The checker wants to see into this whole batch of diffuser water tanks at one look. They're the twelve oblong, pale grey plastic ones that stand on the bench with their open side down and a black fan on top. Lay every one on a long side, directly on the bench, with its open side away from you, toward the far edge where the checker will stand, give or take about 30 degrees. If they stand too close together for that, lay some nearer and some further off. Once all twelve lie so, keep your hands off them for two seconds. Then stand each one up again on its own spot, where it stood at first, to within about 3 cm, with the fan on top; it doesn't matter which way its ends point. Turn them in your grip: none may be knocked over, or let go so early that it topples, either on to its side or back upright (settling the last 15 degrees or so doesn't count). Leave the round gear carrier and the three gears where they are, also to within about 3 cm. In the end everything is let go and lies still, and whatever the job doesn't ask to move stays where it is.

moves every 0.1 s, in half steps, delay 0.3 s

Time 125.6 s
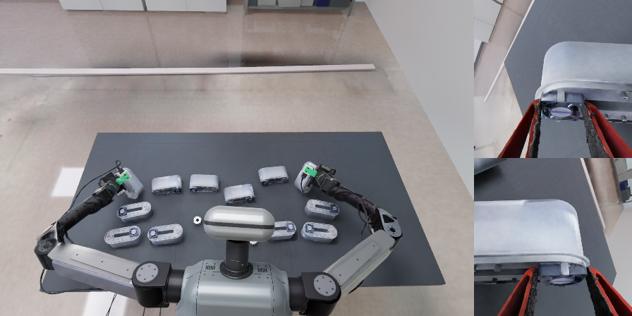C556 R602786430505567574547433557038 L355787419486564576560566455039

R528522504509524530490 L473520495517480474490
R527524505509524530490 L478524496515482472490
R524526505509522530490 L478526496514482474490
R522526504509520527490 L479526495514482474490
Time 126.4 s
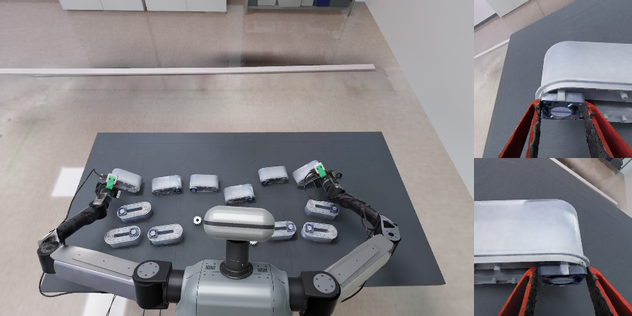C556 R610794433502558581586457528038 L347794418485552584591541491039

R511520503503512519490 L487522498508490485490
R508522506506512522490 L489524499508490482490
R505522506506510519490 L489524499508492485490
R506524503504508516490 L490522498508494488490
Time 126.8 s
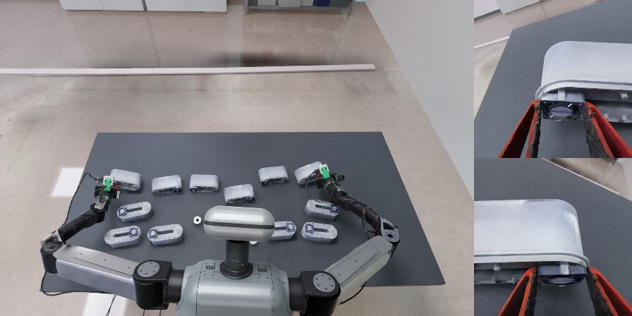C556 R614798433502556583593470518038 L345798418486548587596528500039

R503522503502506514490 L492522500508494488490
R504520504504506513490 L492520500506494489490
R503516503502506511490 L492516500505496493490
R500514503502504509490 L493514501503496494490
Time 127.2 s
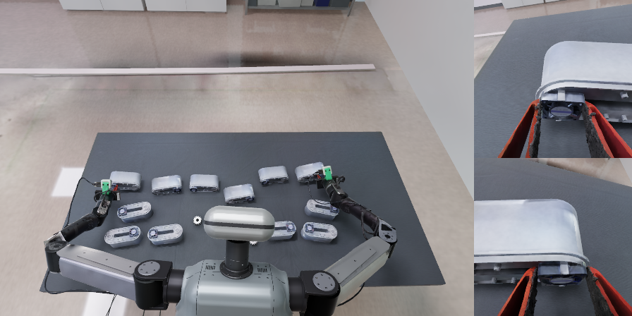C556 R615802434501553585598482510038 L344803417487545588599515507039

R500512503502504509490 L491510502504496496490
R501512504503502506490 L493510501504498496490
R501510504503502506490 L494510500504498496490
R500508503503502506490 L492508500504496496490
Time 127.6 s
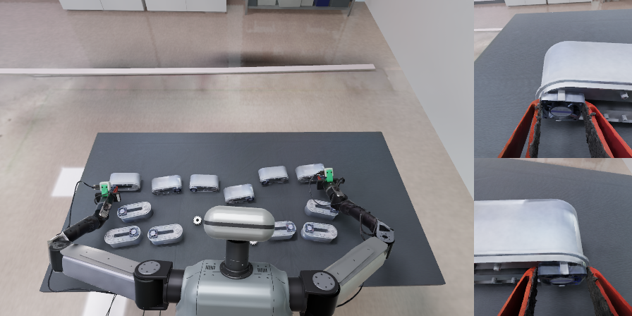C556 R616806434501552585599490505038 L343806417487543589599508511039

R498508504501502504490 L493506501
R498506504501502504490 L494504503501498499490
R498504504 L496504501
R497504503 L496502501501500499490
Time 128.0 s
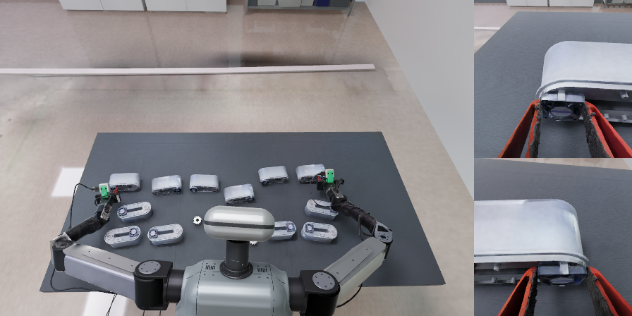C556 R617808434501551586600494503038 L342809417487542590599504513039

R497504503500500503490 L494504500
R497504503 L493504501501498499490
R498504504 L496504501
R500504503503502503490 L497504503
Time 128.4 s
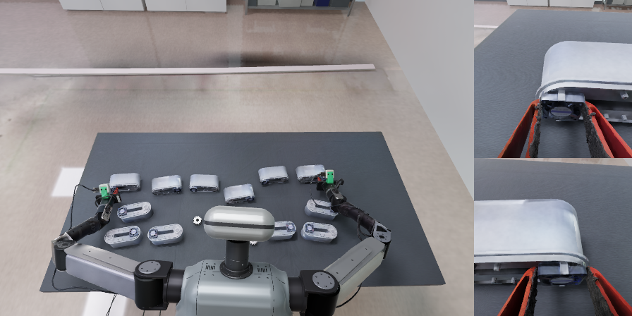C556 R617809434501551586600495502038 L342810417487542590599502513038

R500504503 L496504501
R499506501 L494504500503498500490
R498506504500500503490 L494504500
R498504504 L496504501501500499490
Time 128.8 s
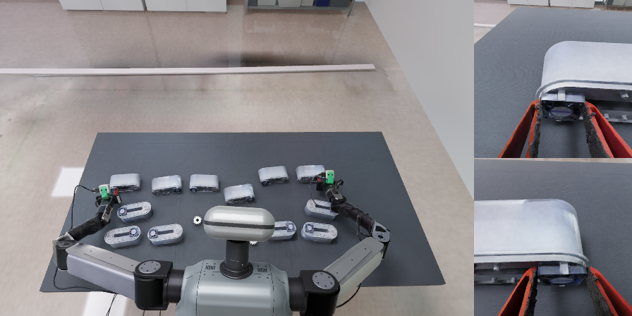C556 R617810434500550587600497501038 L342811417487541590599501514038

R498502504 L496502501
L496500501
R497498503
hold
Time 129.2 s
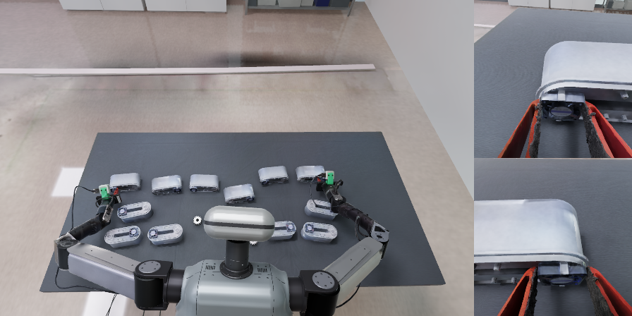C556 R618812435500550586600499501038 L341812418487540591599499514038

R497498503
hold
hold
hold
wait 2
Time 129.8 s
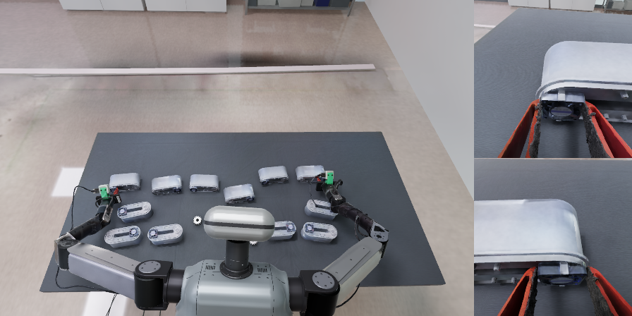C556 R617812435500550587600499501038 L341812418487540591599500514038

R500500500500500500521 L500500500500500500520
R500500500500500500521 L500500500500500500520
R500500500500500500518 L500500500500500500518
hold
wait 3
